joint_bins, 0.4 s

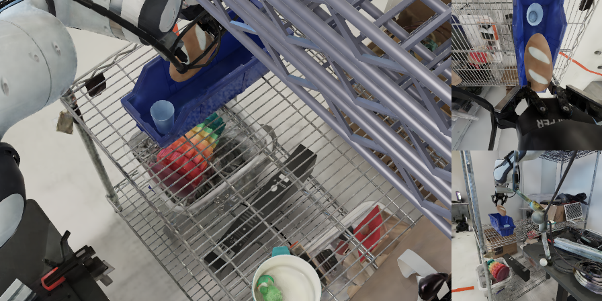R joints 24 48 0 -74 -10 140 27, 774 314 226, 35 3 -93, -6 100 1, 48. Camera 357 -274 1140, 28 35 -89, 79 -61 0

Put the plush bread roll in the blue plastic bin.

127 128 129 129 126 127 129 22
